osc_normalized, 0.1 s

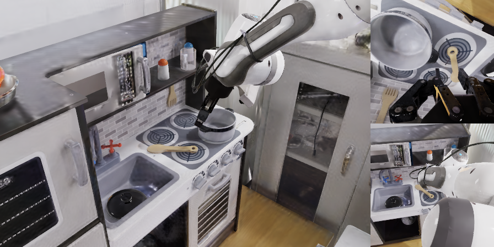R 635 -166 175, 36 14 -92, -38 92 -1, 39. Camera 82 531 737, 56 -63 -54, -75 -66 -1

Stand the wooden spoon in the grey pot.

[0.007, 0.031, -0.002, 0.006, -0.005, 0.048, 0.11]
